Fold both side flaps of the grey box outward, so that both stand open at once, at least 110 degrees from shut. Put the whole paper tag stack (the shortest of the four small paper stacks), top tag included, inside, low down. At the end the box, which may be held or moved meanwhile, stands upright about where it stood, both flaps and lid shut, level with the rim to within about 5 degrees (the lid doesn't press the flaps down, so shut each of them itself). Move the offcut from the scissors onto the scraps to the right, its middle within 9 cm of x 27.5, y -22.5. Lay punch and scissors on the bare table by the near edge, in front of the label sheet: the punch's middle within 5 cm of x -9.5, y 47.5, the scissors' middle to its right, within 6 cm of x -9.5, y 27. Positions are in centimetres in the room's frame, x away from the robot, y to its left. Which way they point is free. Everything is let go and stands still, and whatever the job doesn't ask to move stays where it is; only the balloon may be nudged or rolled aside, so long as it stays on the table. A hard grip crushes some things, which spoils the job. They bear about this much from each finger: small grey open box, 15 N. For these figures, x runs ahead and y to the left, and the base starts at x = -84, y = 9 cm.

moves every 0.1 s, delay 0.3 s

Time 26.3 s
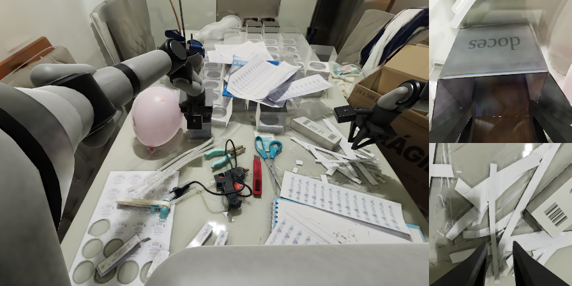C546 R599617355483598502507499600025e617532270 L485618393500594534400500501052e453544304

L500485500500500500511
L499484500500500501511
L498490499500500501516
L498495499500500501511
L498500498499500501514
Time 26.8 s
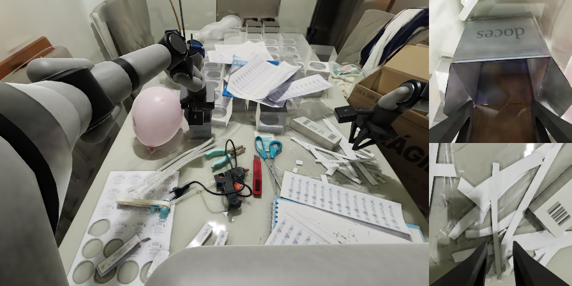C546 R599617354483598502507500600025e617531270 L486613393501594534400501501062e453543304

L498502498499500501508
L500503499500500500509
L499504499500500500505
L499504499
L499504498
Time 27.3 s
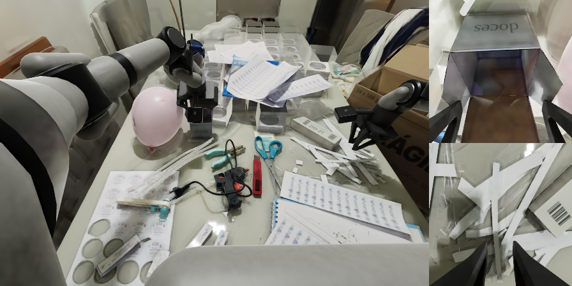C546 R599617354483598502507500600025e617531270 L486611393501594535400500501080e453541304

L499492493
L499482489
L496482493
L494483494
L496489489
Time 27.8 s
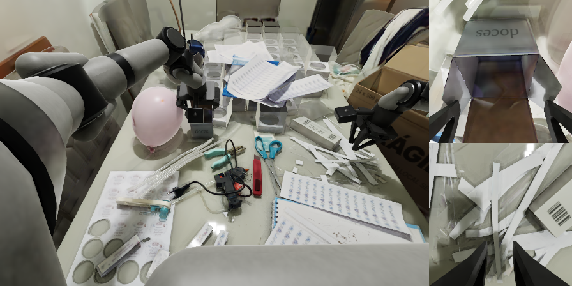C546 R599617354483598502507500600025e617531270 L487609390502594533400501502083e451540303

L497490488
L496489493
L496492494
L497495494
L498496495
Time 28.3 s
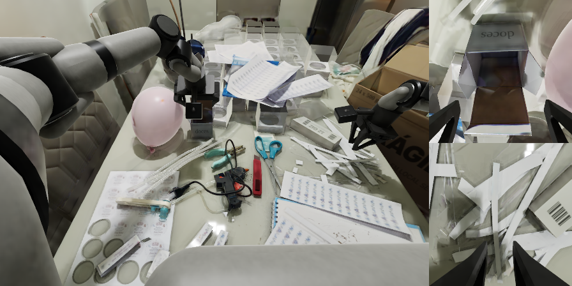C546 R599617354483598502507500600025e617531270 L486602387501594534400501502083e445536300

L498495496
L498496496
L498496496
L498497496
L498498497
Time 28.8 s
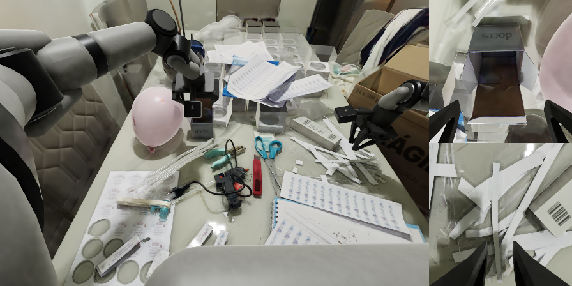C546 R599617354483598502507500600025e617531270 L486600384501594534400501502083e443534298

L498499499
hold
hold
hold
L502510507500499494495
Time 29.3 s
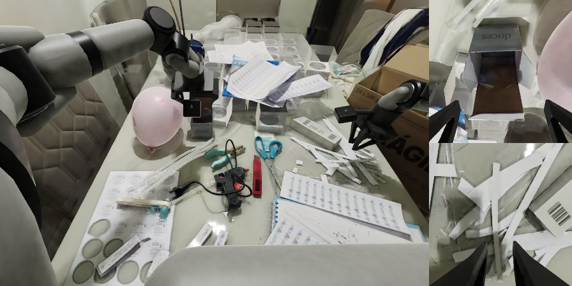C546 R599617354483598502507500600025e617531270 L486599383501594534400501502083e442534298

L505519516499499487495
L505529518498498483492
L508531513498499484492
L511528507498501487492
L509524504499501490492
L506523502499501491492
L505524503499501492492
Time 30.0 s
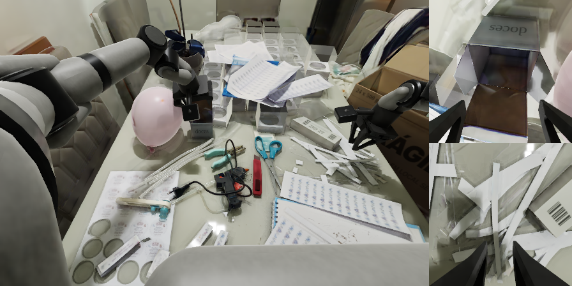C546 R599617354483598502507500600025e617531270 L487609391521591535403523499069e445542300

L503516501499500496494
L505509497498501501500
L502504498499500503505
L504501499500501503506
L503500499500500503510
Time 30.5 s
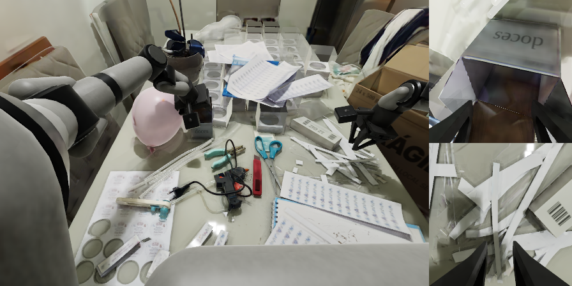C546 R599617354483598502507500600025e617531270 L488616393529589535405531499057e447548302

L502500500500500504507
L501493499500500510496
L499485498500501517495
L502476497501501518492
L502473496501501517494
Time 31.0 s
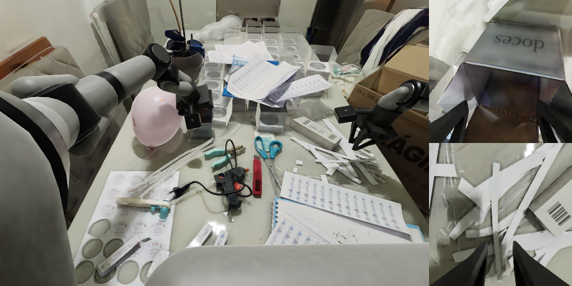C546 R599617354483598502507500600025e617531270 L487616392516593533402518498063e448545302

L500468481501501510492
L497462468501501503492
L493473478501500500492
L486490497501497501500
L493503501
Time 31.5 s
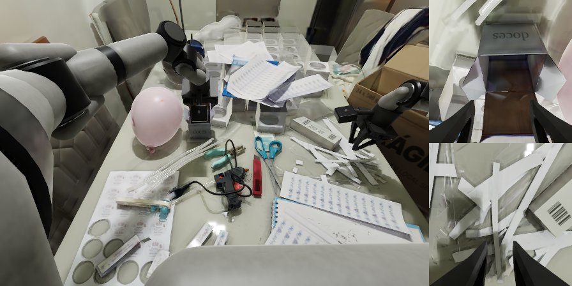C546 R599617354483598502507500600025e617531270 L491602383502594534400501502050e447537301

L499504499
L500503499
L500503499
L500503499
L501502499
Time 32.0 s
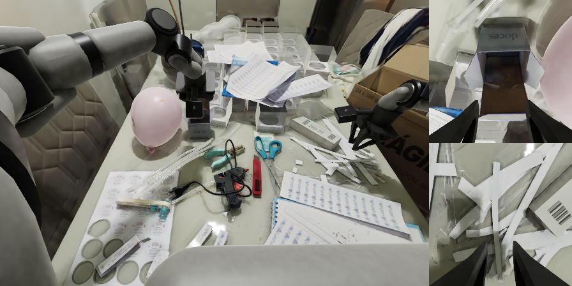C546 R599617354483598502507500600025e617531270 L487599383500594535400500499046e441533297

hold
hold
hold
L499503486498502500500
L498505471497503500500
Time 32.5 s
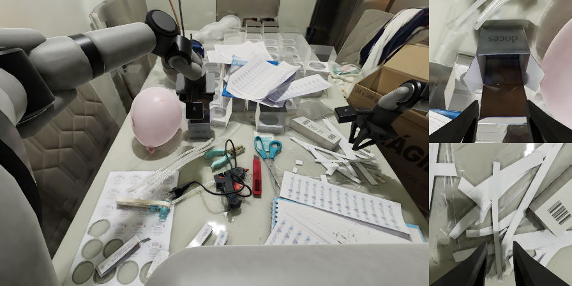C546 R599617354483598502507500600025e617531270 L487600382500594534400500499046e439533296

L495505463497504501500
L489503466498502501500
L489501466498502501500
L491502465497502501500
L493501477
L492500478499502501500
